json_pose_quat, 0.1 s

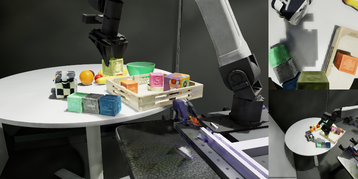R 348 255 155, 26 17 -95, 55 -83 0, 44. Camera -369 356 278, 93 -23 -29, -24 -97 0
{"arm": {"position": [0.348, 0.255, 0.155], "rotation": [0.046, -0.945, -0.284, -0.154], "gripper": 0.044}}

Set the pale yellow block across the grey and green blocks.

{"arm": {"position": [0.340, 0.286, 0.155], "rotation": [0.068, -0.901, -0.396, -0.162], "gripper": 0.000}}
